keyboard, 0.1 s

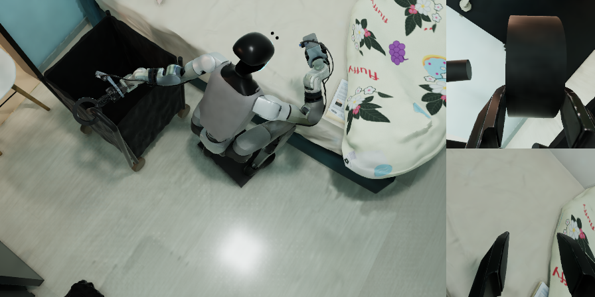R 351 1298 930, 1 40 92, 90 -40 17, 46. L -518 1404 729, -79 5 -61, -33 80 49, 45. Camera 2068, -1 93 36, 100 1 0

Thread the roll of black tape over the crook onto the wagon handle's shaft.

L> d7 r13 s6 q1 x45
